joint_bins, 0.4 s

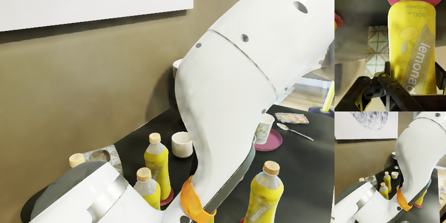R joints 44 63 6 -69 -70 113 123, 635 437 125, 66 -49 -57, 58 82 -3, 60. Camera 219 573 564, 61 -65 -46, -75 -66 -5

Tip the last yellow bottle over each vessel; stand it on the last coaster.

128 133 127 131 128 129 129 61
